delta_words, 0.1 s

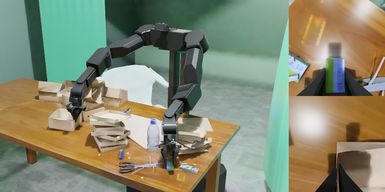R -404 784 1734, -13 98 -15, -98 -10 19, 2. L 119 822 1318, -1 87 -49, -100 -4 -6, 30. Camera 843, 0 34 94, 100 0 0

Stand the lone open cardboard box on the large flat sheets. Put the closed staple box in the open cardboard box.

R right 1 up 4 near 8 tipnear 1 close 2 L up 33 tipnear 1 cw 3 close 5
